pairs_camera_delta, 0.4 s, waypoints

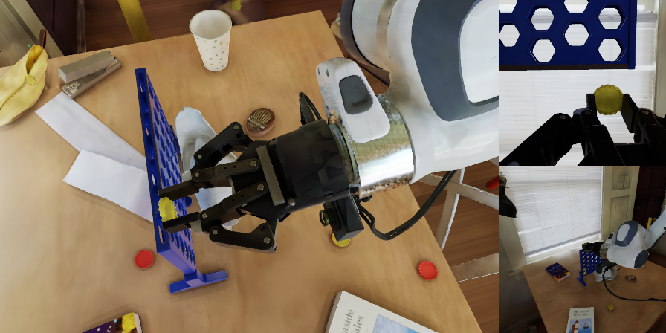R -74 42 321, -95 31 9, 24 87 -43, 31. Camera 587, -1 -44 -90

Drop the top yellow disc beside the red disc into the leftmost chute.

position x=-15 y=+11 z=+2 rotation rx=+0.0 ry=-0.3 rz=+0.4 grip=-30
